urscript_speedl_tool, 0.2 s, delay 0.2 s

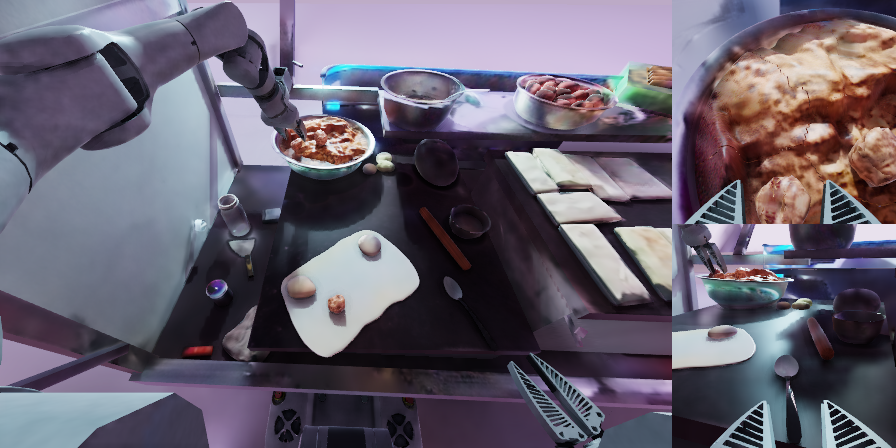R 352 524 90, -30 22 93, 95 0 31, 35. L -137 444 752, 14 84 53, 97 -1 -24, 55. Base. Head 0 50. Camera 580, 0 77 64, 100 0 0

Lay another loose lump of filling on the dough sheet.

speedl(in_tool([0.000, 0.000, 0.000, 0.00, 0.00, 0.00]), a=5) # right
rq_move(178) # right
speedl(in_tool([0.003, -0.006, 0.015, 0.00, 0.02, -0.01]), a=5) # left
rq_move(136) # left
set_base([0.000, 0.000, 0.00])
set_head([0.00, 0.00])
